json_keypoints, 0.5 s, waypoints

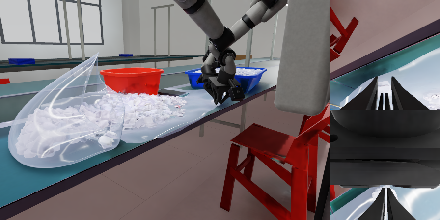R 302 -177 25, -52 35 -78, 55 83 0, 3. L 282 -162 14, 31 -21 -93, 55 83 0, 17. Camera -100 601 213, 62 -73 -27, -76 -65 0
{"right": {"points": [364.4, -218.4, 118.7, 295.5, -186.1, 25.2, 308.2, -166.9, 25.3]}, "left": {"points": [244.5, -137.3, 124.9, 292.0, -147.0, 13.5, 271.4, -177.9, 13.7]}}

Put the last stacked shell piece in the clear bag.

{"right": {"points": [393.6, -236.9, 154.7, 317.4, -215.2, 61.1, 345.9, -173.5, 61.2]}, "left": {"points": [246.0, -137.9, 125.7, 291.3, -148.1, 13.8, 272.3, -176.7, 13.9]}}
